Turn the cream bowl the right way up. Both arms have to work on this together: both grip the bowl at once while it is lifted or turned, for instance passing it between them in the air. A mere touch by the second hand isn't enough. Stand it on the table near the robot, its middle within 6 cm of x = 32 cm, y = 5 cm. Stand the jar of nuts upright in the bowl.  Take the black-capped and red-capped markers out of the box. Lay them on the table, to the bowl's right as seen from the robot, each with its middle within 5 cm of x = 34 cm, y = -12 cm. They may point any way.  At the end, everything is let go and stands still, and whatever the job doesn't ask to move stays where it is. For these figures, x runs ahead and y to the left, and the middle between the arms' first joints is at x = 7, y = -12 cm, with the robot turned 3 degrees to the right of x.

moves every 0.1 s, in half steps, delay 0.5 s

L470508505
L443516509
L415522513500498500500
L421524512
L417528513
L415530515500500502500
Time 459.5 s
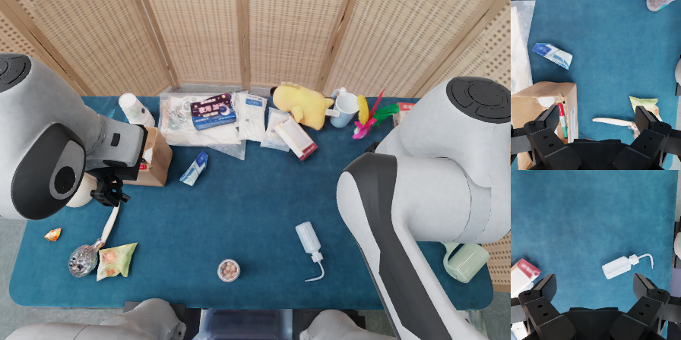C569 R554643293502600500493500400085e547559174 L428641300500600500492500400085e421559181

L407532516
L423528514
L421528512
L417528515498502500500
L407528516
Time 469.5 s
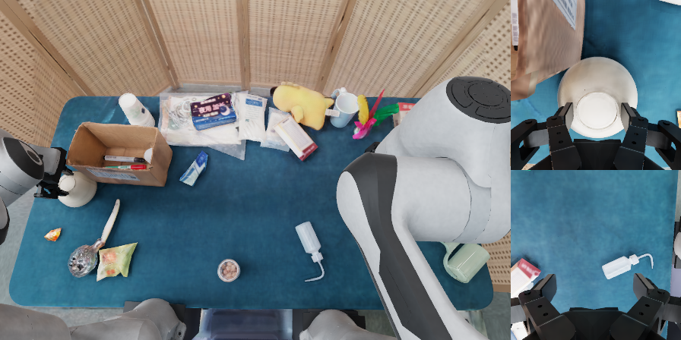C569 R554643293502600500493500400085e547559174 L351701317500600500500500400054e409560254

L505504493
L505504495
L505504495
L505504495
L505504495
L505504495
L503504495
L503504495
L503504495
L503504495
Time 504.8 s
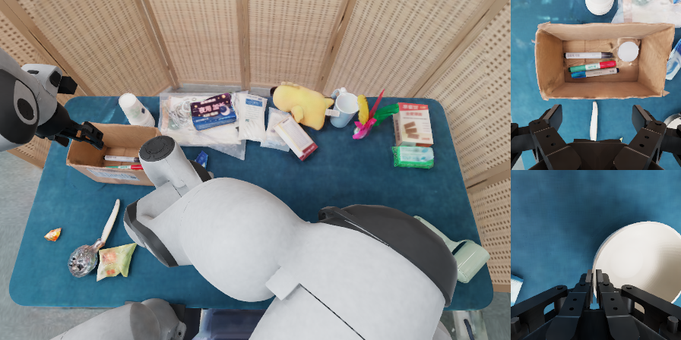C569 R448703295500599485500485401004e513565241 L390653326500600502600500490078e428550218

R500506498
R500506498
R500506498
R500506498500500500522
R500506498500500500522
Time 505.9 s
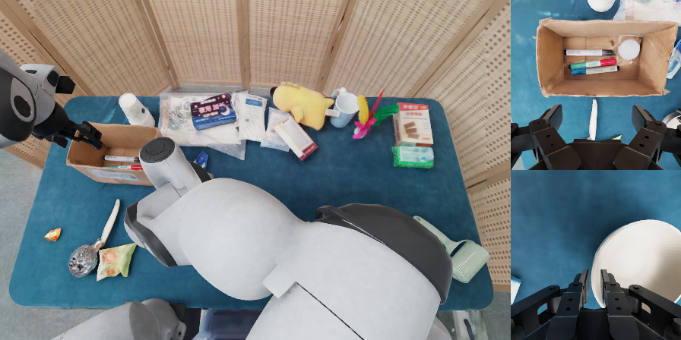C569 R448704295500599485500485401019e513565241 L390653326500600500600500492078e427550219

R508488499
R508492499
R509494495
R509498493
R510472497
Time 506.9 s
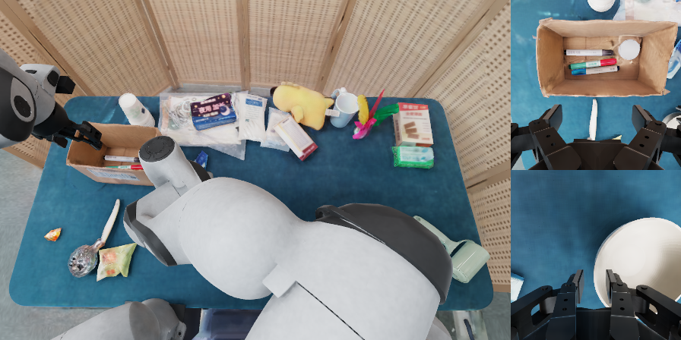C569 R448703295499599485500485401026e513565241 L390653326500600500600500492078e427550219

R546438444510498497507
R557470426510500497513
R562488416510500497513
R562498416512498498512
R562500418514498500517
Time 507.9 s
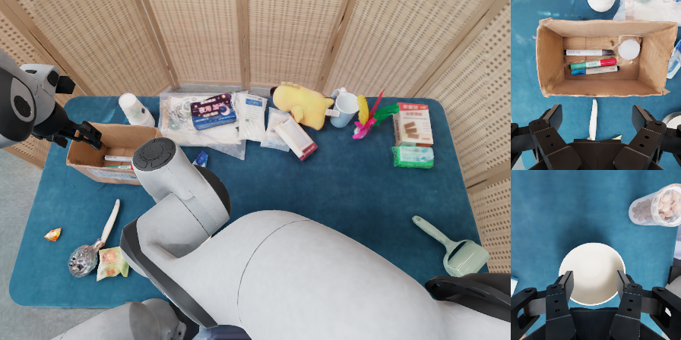C569 R458681282501599486500486401050e532553225 L390653326500600500600500492078e427550219

R542494447513498504500
R534494456513500504512
R527494465513500504512
R522496470513498504509
R518498473512498502500
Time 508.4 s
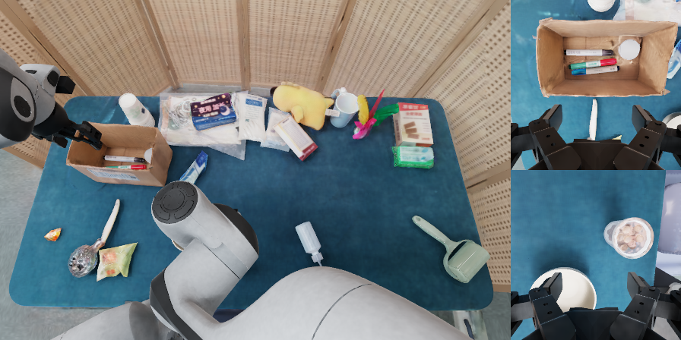C569 R469681267502600491500491400072e544550214 L390653326500600500600500492078e427550219

R515498477510498502500
R511498482510498502500
R508498487509498505500
R506498487509498505500
R504498487509498503500
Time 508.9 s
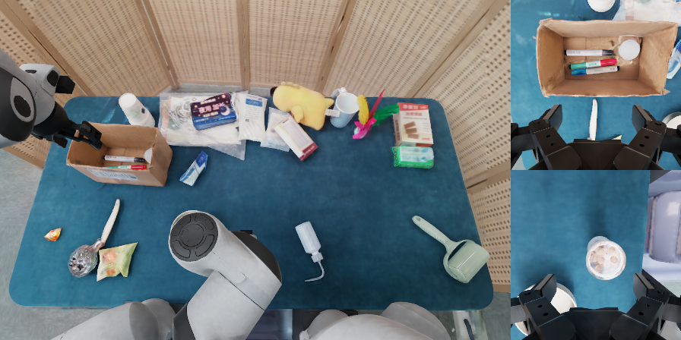C569 R476681258501600494500494400085e554550206 L390653326500600500600500492078e427550219

R502498488509500503500
R499496492509500503500
R498496498509498503500
R494498501507498503500
R492498503507498503500
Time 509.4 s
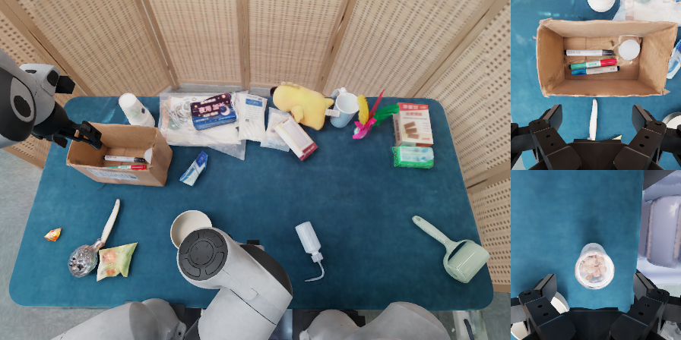C569 R479681254501600496500496400085e559551202 L390653326500600500600500492078e427550219

R492498503507498503500
R492498503507498503500
R494500503506498501500
R496500501
hold
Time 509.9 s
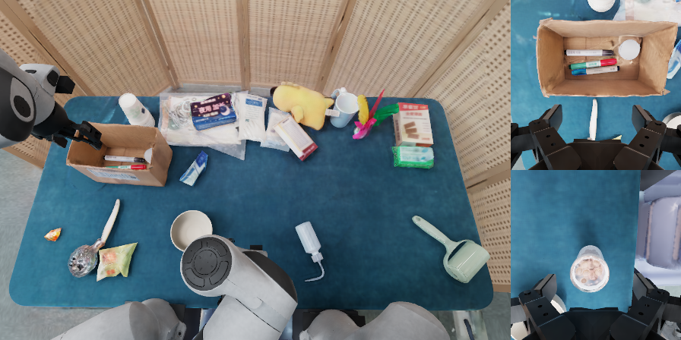C569 R480681252501600497500497400085e561552200 L390653326500600500600500492078e427550219

hold
hold
hold
hold
R497524507
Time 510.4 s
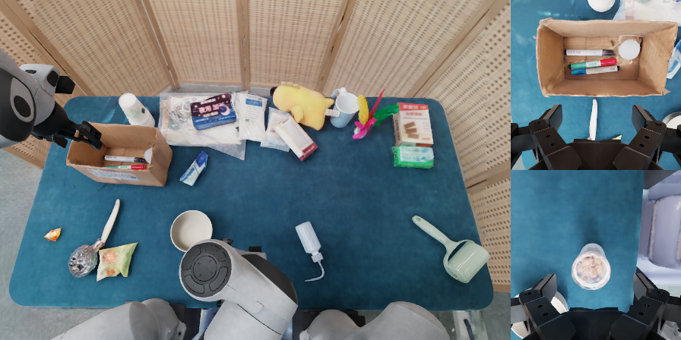C569 R479681253500600500501500400085e561552200 L390653326500600500600500492078e427550219

R493544509
R493548509
R495556509
R495554507
R495550507
R497540507
R497534509
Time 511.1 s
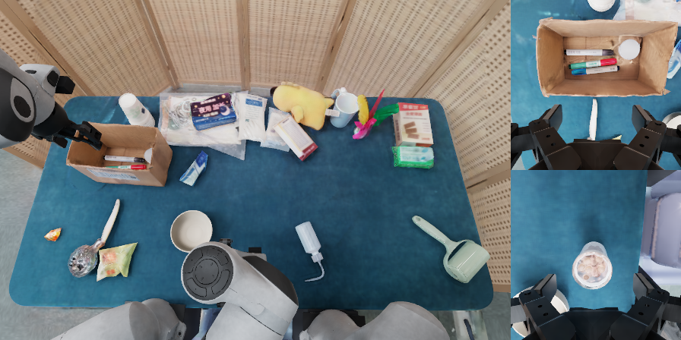C569 R479682253499600501501501400085e560552201 L390653325500600500600500492078e427550219

R497530509
R497530509
R499530508
R499532508
R499532508
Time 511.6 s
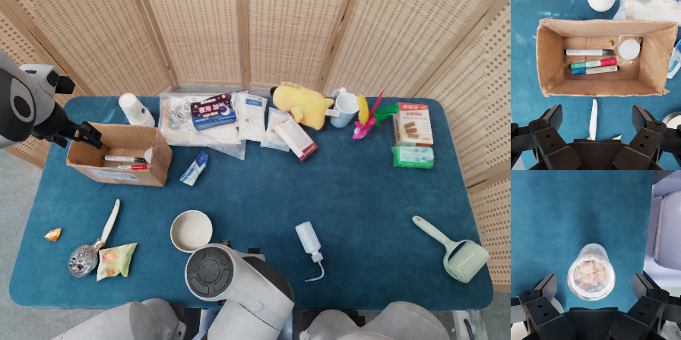C569 R478690253499600501501501400085e553550206 L390653325500600500600500492078e427550219

R499526508
R499520508
R499514508
R499510508
R497508507498502498460
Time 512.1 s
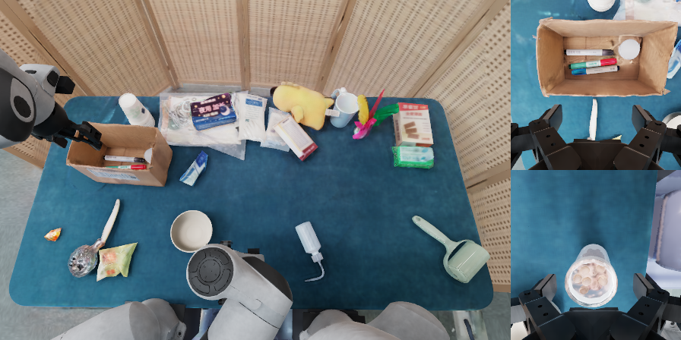C569 R478693253499600501501501400085e549550208 L390653325500600500600500492078e427550219

R497506505498502500460
R495502505498500500460
R494500503498500500460
R496498501498500500460
R498498500500500500460
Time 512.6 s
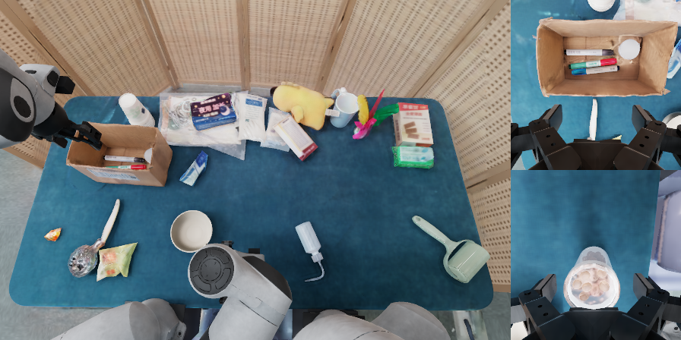C569 R479695254500600501501501400083e547550210 L390653325500600500600500492078e427550219

R500498498500500500460
R500498498500500500460
R500498498500500500460
hold
hold
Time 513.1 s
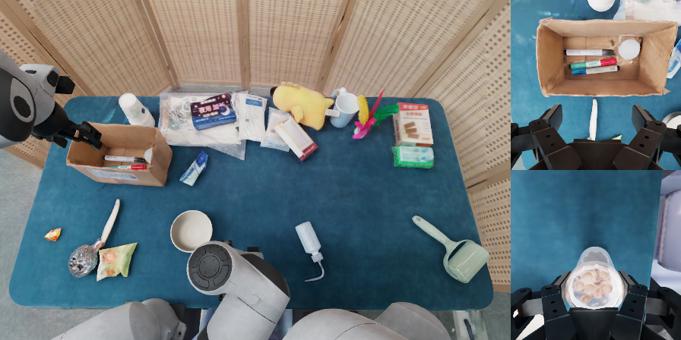C569 R478696254500600500500500400051e545550211 L390653325500600500600500492078e427550219

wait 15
R502450500
R502400500
R486362514
R472340527
R456376543503498506490
R446420555
R437464564
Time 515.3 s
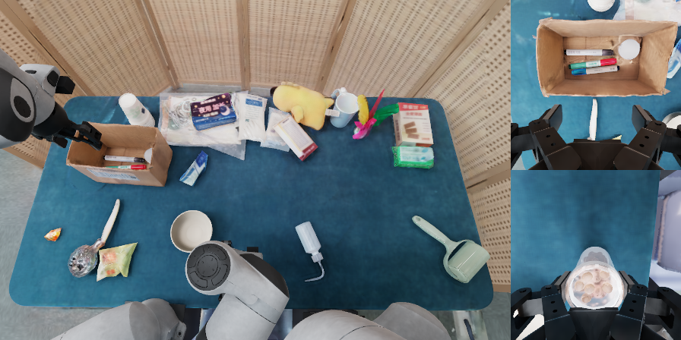C569 R478694254501600499500499400051e547550210 L390653325500600500600500492078e427550219

R450496556497496496490
R443514561495496495490
R435520567495496495490
R427520576497494494490
R436520569497494494490
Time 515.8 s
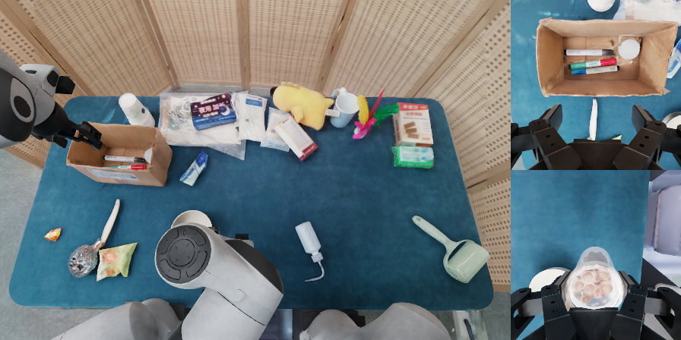C569 R471670259498600502499502400051e559552200 L390653325500600500600500492078e427550219

R436532571499494494490
R434546573499494494490
R434552573499494496490
R447578561501494496490
R463594546502494498490
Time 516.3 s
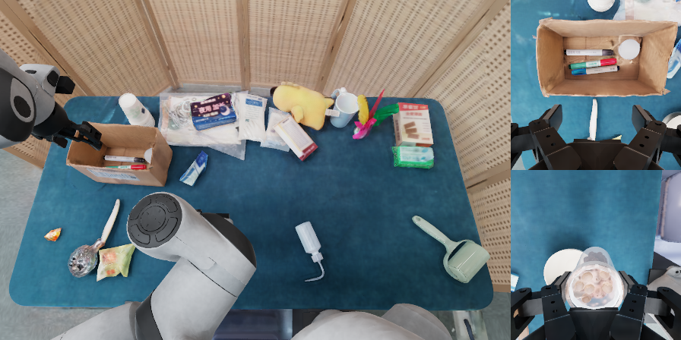C569 R461668268498600500498500400051e549550208 L390653325500600500600500492078e427550219

R477602534502494498490
R486584524
R489572520
R489560520504496499490
R491554518504496499490
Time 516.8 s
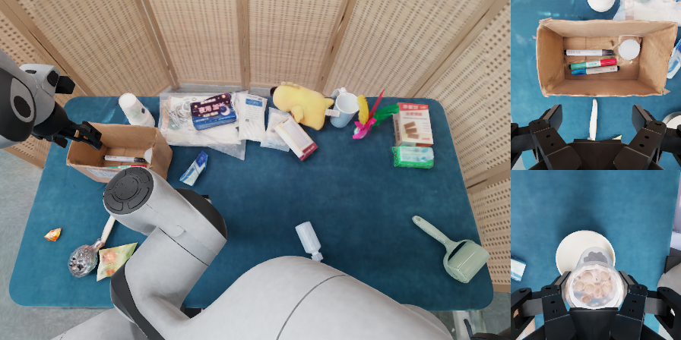C569 R452673277499600499498499400051e537551218 L390653325500600500600500492078e427550219

R491550518504496499490
R493546517504496499490
R493538517504496501490
R492530515504496501490
R494524515504496501490
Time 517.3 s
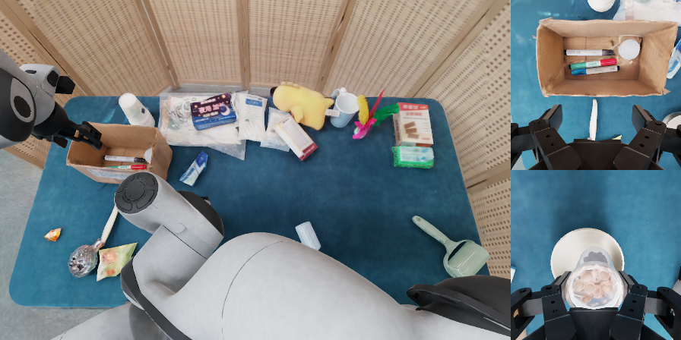C569 R450685278500600498499498400051e529554225 L390653325500600500600500492078e427550219

R494526515504496499490
R494530515504496499490
R496536513
R496536511
R496530511
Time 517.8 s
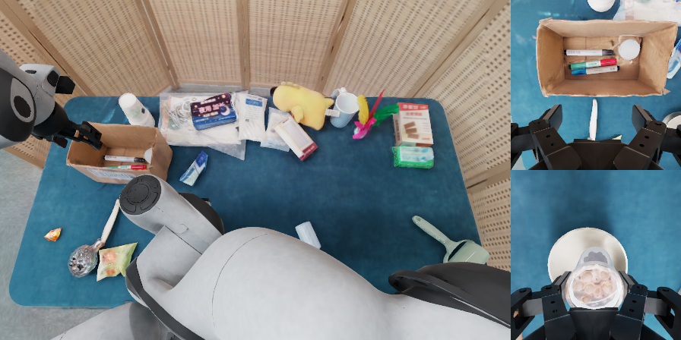C569 R450689279500600498499498400051e527555227 L390653325500600500600500492078e427550219

R495522509
R495516509
R496514511
R496512511
R495512509
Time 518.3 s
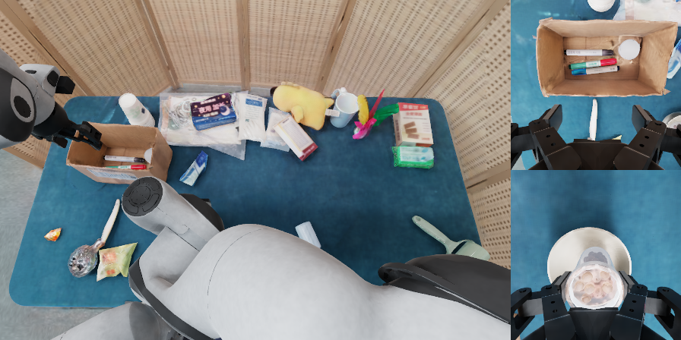C569 R450691279500600498500498400051e525556229 L390653325500600500600500492078e427550219

R497512509
R499510506
R499506504
hold
hold
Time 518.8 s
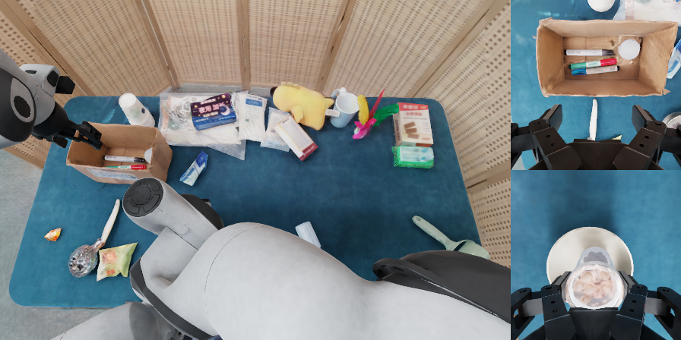C569 R450693280500600499500499400051e524556229 L390653325500600500600500492078e427550219

hold
hold
R502500498500500500525 L497524519508500501500
R502500498500500500525 L492548538516500500500
R502500498500500500525 L490570550524500496500
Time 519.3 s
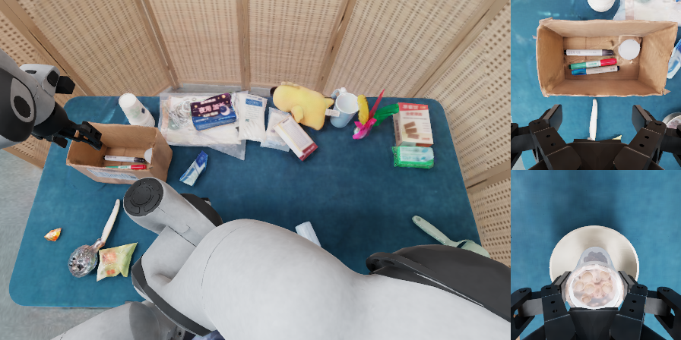C569 R449694281500600499501499400051e523557230 L390653325500600500600500492078e427550219

R502500498500500500518 L494562539517500495500
R500500498500500500509 L492568542517500493500
L491570548517500495500
L491576558521500495500
R502470498 L492588556517500495500
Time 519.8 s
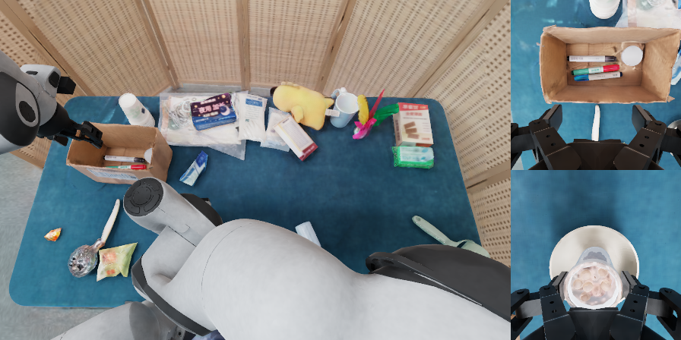C569 R449694281500600499500499400063e523557231 L389655328499600506600502492078e427550220

R502440500 L495598549514502496500
R504422499 L497592543507502495500
R522404499 L500592536503502495500
R538396496 L500592536
R550400496 L501584534
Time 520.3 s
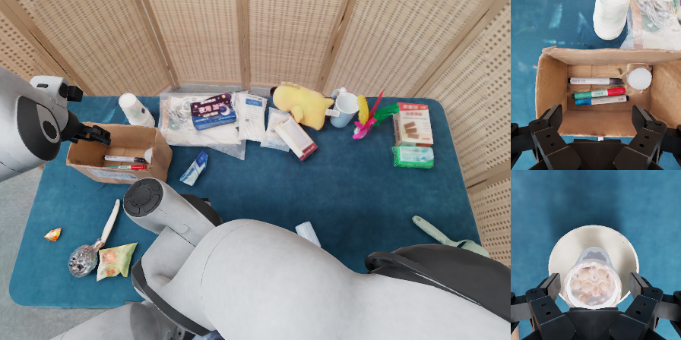C569 R449694281500600499500499400076e524557230 L387667336500598519600501493078e423551227

R572416497 L502584536
R592434496496500501500 L500584538
R608448493 L500584540
R591464488 L498566537
R593466486 L500560536
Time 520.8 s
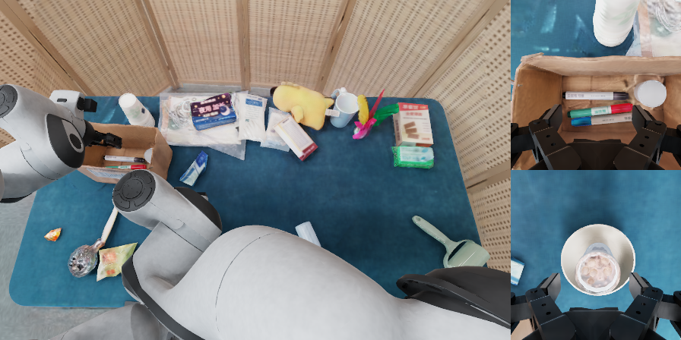C569 R450683282500600501500501400076e529554226 L387683341501597524600501492078e417553240

R595466483 L499554535
R603464486496498501500 L499554535
R587468485 L501544530
R591466486 L501546530
R595466485 L501548530
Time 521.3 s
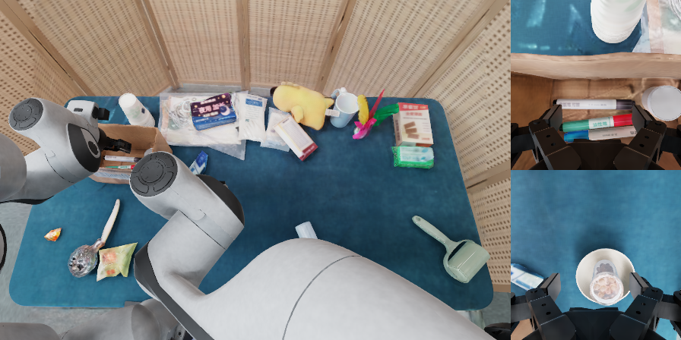C569 R462673285501600502498502400076e540551218 L387696343501597523600501492078e413558251

R605464488 L501550530
R589470488 L500544528
R591468488 L502540524
R595468489498496500500 L501538522
R606466490 L501536522
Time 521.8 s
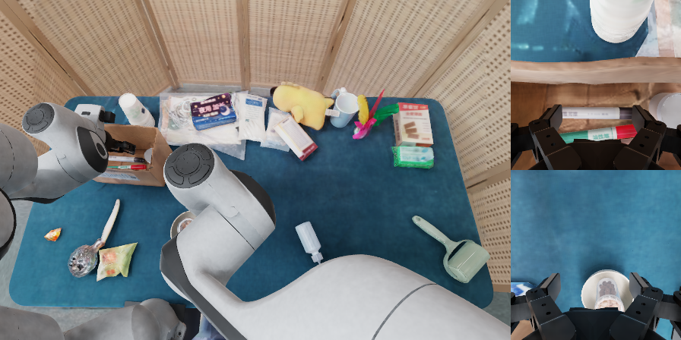C569 R475669287501600501496501400076e549550211 L387703346501597523600501492078e410562257

R587472489 L503530520
R589470488 L503532520
R593470488500496500500 L503532520
R603468488 L503534520
R585474487 L505530519
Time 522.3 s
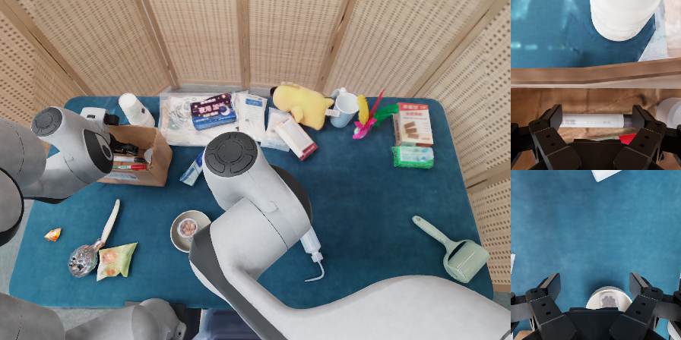C569 R489664288501600501495501400076e557551203 L387708347501597523600501492078e408565262

R587472487 L504528516
R589472484498496500500 L504526514
R599470487 L504524512
R583476485 L504524512
R585474485 L505520507499490496500
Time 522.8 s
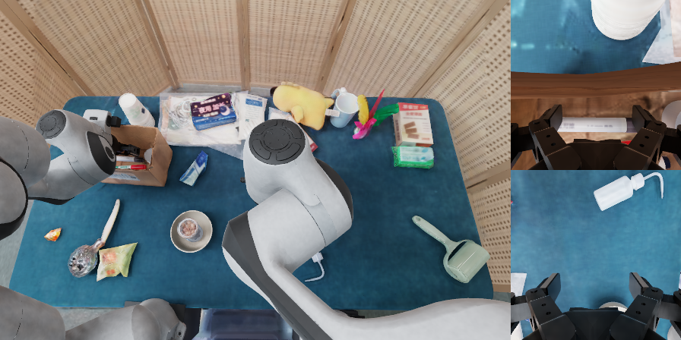C569 R504659290501600501494501400076e563553195 L386711347501597524600501492078e407567264

R587474485 L503512506502482498500
R595472487 L500500502504476499500
R579476486498496500500 L500496500504478499500
R579474486 L501496494504474501500
R583472487 L500496490502472502500
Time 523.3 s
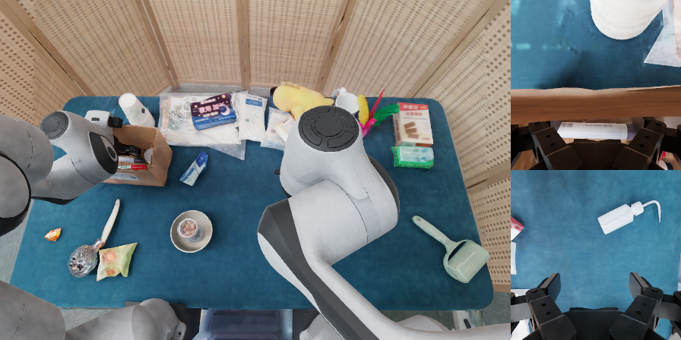C569 R519654292501600501493501400076e567556188 L387714348501597523600501492078e407568266

R592468490 L502496484502468502500
R575472490 L501496482500474500500
R578468492 L501496480502472500500
R582466491498496500500 L503496477502470500500
R592464494 L502496473502466500500
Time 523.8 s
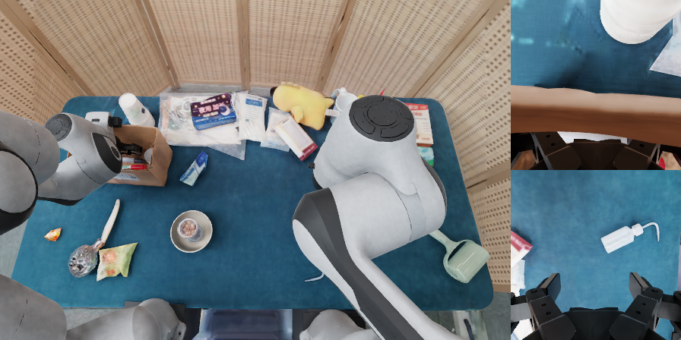C569 R533650293501600501492501400076e569558182 L387715349500597525600500502078e407569268

R573468491 L502496475500472500500
R547476489496494501500 L503496477500478500500
R522484484496494501500 L503496479498486498500
R508490485496492501500 L503480481498488498488
R505492483496492501500 L503464481498490498488
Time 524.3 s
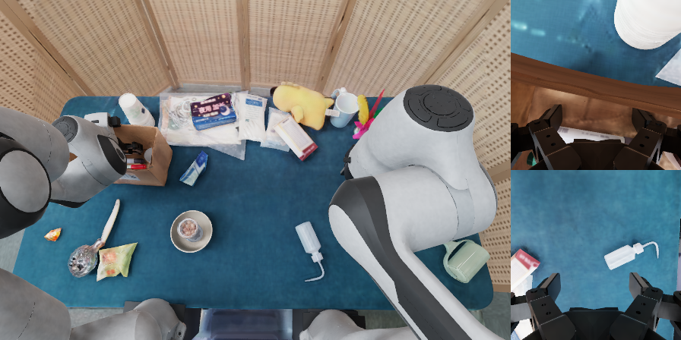C569 R547646294502600501491501400076e570560178 L386715349496596527599500516078e410569269

R505494483496494501500 L503450477496500499462
R505494483496494501500 L506442475494510499470
R504492487 L508446474494510499472
R503492491 L508452470492522501471
R501494494 L509462464488534504481
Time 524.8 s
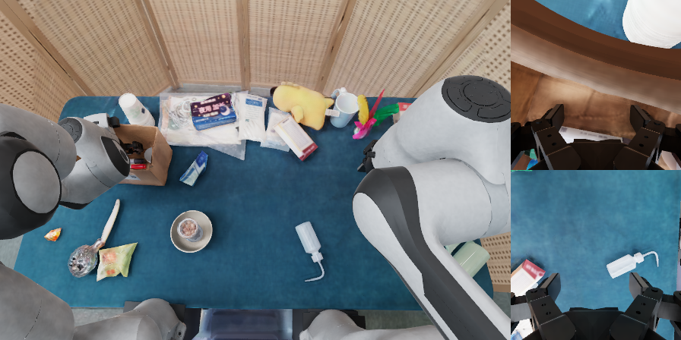C569 R554644295502600501490502400076e569561176 L386714348493596527597501523070e413569269

R499498496 L510470458486544504483
L507476456485548506493
R496502501 L505476457485550506487
R494504501 L503478457485550506493
R494504501 L502476457485550506489
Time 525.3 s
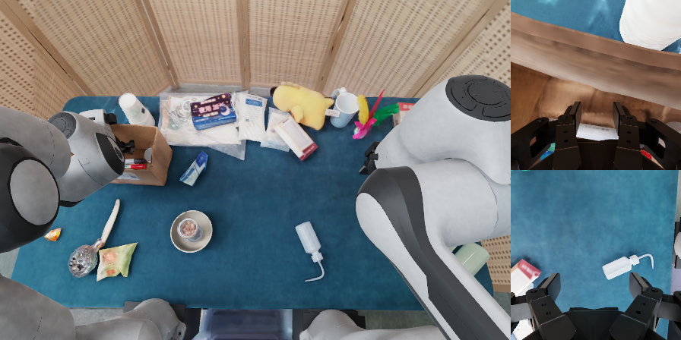C569 R555643293502600500493500400076e569561175 L386709347493596526598502518032e415566265

R496504501 L499476456485550506493
R498504500 L500476462486536504500
R500504500 L500478460486536504493
R500504500 L500478460487540506493
R500504500 L498478462488532504500
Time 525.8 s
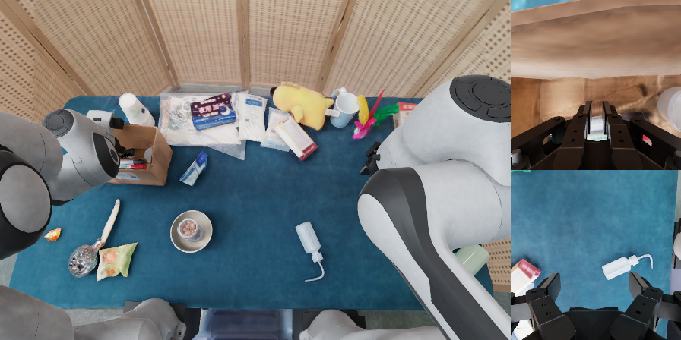C569 R555642293502600500494500400076e569562175 L387709344495598520599507488012e415564263

R500504500 L497478466492520503500
L497478470494510501500
L498480472494506501500
L498480474
L496480474
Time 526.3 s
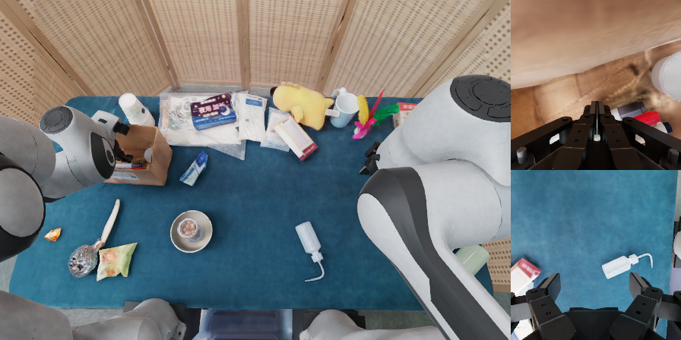C569 R555642293501600500493500400076e569562175 L388709341496599515592510463001e414563261

L496480476
L498484484
L501490492
L502496500
L503502504
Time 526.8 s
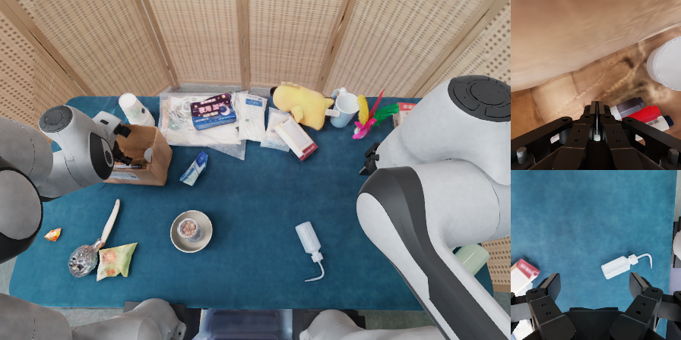C569 R555643293501600499493499400076e569561175 L388708339496599513590510456001e414562260

L501506504
L501506506
L501506506
L501506506
L501506506
